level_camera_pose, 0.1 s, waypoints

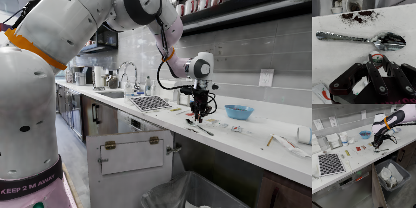R 240 249 795, -1 100 1, -54 -1 84, 26. Camera 280, 1 21 98, 100 -3 0
R560562449499600501446499584026

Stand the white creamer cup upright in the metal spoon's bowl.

R560557449499600500463500593025
